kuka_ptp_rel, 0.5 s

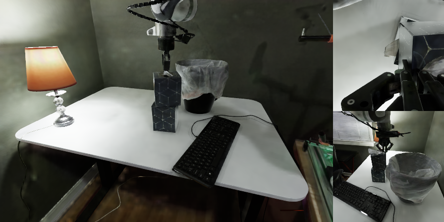R joints -6 31 -10 -84 6 116 -50, 685 -171 245, 0 -1 -100, -54 84 -1, 8. Camera 310 503 431, 44 -79 -44, -88 -48 -1

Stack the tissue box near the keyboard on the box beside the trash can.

PTP_REL {A1 -0.26, A2 -0.01, A3 0.40, A4 0.08, A5 -0.26, A6 -0.04, A7 0.19}
GRIP(0.4)
